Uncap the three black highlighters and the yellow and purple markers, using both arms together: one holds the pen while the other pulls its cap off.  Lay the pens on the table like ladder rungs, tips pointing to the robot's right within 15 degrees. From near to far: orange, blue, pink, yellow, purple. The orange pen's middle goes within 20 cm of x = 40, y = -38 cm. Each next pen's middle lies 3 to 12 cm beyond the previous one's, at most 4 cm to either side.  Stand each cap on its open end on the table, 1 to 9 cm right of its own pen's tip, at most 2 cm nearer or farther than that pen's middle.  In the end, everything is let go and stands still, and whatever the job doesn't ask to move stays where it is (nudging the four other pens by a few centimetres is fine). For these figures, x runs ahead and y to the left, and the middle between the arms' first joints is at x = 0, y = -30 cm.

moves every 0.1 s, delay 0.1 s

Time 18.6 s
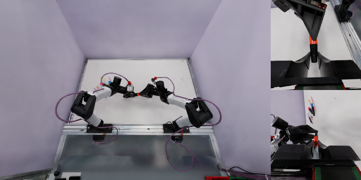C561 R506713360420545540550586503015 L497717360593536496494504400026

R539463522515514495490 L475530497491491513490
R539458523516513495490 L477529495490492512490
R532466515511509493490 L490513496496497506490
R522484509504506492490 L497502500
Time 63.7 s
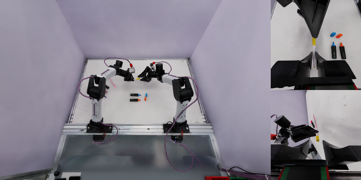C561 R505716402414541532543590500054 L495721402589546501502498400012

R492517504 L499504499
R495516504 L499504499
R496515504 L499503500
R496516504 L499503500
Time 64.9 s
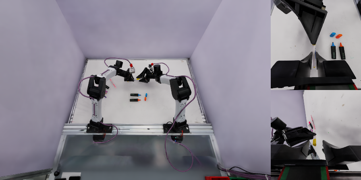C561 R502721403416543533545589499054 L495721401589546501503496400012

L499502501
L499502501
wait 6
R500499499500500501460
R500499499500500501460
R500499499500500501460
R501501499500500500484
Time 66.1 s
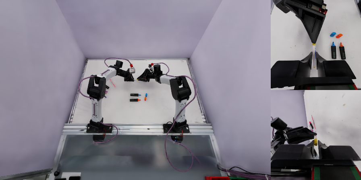C561 R502720403415542533544590498014 L495721401588547501503496400012

R501502498500500499489
R501502498500500499489
R501502498500500499489
R510495500502502498490
R519487501504504497490
R529478503506507496490
R538469505508509495490
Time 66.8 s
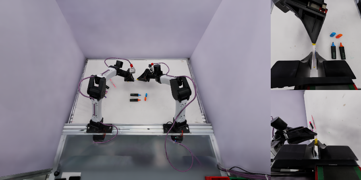C561 R503720402416542533545589499012 L496721401589546500502496400012

R538469508509509495490 L497502502
R542466512510510495490 L492506503499498504490
R546463514511511495490 L487511503497496506490
R537469509510509496490 L493507500498498504490
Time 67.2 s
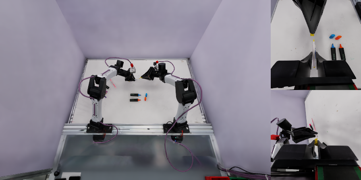C561 R513711404421543543548588501012 L496720401589545500501497400012

R533476503506507495490
R533482501504506495490 L504496499
R533488500500505495490 L505495499502502498490
R531487501500503497490 L505495499502502498490
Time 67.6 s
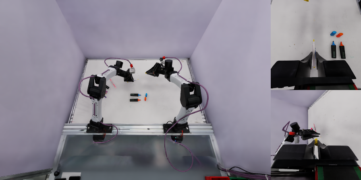C561 R523701407425541553551586506012 L494723401587549501504495400012

R519491500 L504494499501502498490
R509492500 L503495500
R502491499 L506503500501501505490
R500490500 L509511501501501512490
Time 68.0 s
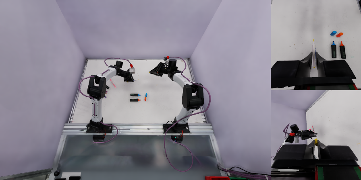C561 R529701407428544554553585502012 L494723401587549501503496400012

R500489501 L512520501500501519490
R500489501 L512530500499500524490
R500491501 L507537498498499527490
R501494500 L502539498498498529490
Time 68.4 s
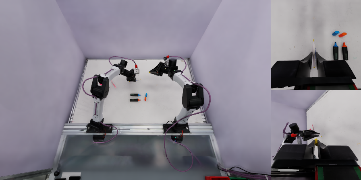C561 R529699407427543554553585504012 L500726402580560499501498400012

R501497500 L499539500499497528490
R501498500 L499538501500497528490
L495535500499497521490
L493530500499497515490
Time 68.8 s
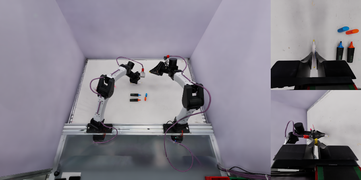C561 R529698407427542554553585505012 L503736402565576499500498400012

L490520500499497509490
L492511502500497506490
L493506502500497504518
L494505501500497504518
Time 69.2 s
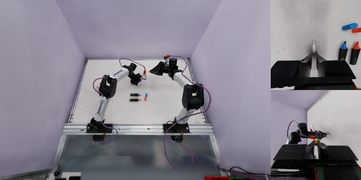C561 R529698407427542554553585505012 L503741401559581498500498400012

L495506501499497503516
L495506500499498503500
L494494500498496503500
L494482500497494504500
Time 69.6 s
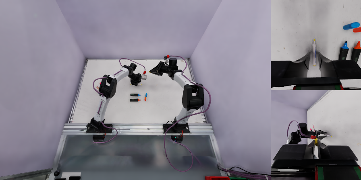C561 R529698407427542554553585505012 L503741401557582499501499400029

L490473499494488506527
L488466501493482508527
L483470499491477510519
L479473496490474511500
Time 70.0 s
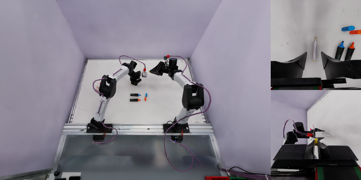C561 R529698407427542554553585505012 L501734403553585502511496401055

R498510499498501492490 L475479495489472512500
R496520497497501484490 L473483495490471512500
R494529495495501476490 L470485497491471511500
R492536493494500472490 L468489498492470511500
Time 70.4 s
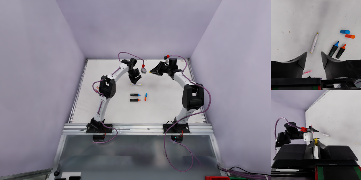C561 R529699407430547554558581504012 L496729402543590506535490407055

R493543492492500469490 L466490499493469511500
R496550492490500468490 L466489501495469510500
R500557493488501466490 L467488501498469509500
R501561491487501466490 L466487502499470509500
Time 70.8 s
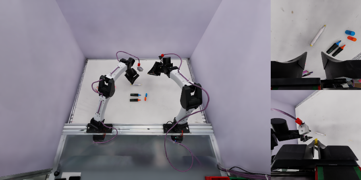C561 R525704406443563553576565505012 L487729402531595509560488421055

R502561489487501465490 L465487500500469509500
R503558489488500466490 L465484501502469508500
R504555490488500466490 L465483500503469508500
R505554490488500466490 L466482502504469507500
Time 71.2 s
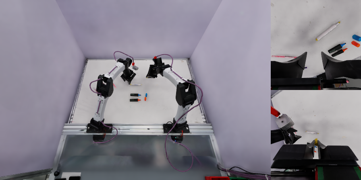C561 R523715404462580546591542502012 L478731401518598512580492440055

R507556490487500465490 L467483505506469507500
R509557489487499465490 L467485505507469506500
R512561489488499470490 L466486504508469507500
R514563488490500475490 L466485505509469506500
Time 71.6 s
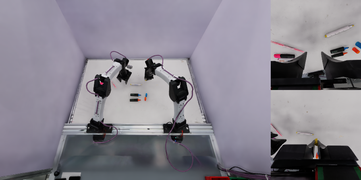C561 R521727403484591539599517502012 L468730400507599515593499464055

R515556489492501482490 L466484507510469506500
R513547491495501487490 L466485507511469506500
R510535492496500491490 L466486507512469506500
R507528492497500492490 L466486506512469506500
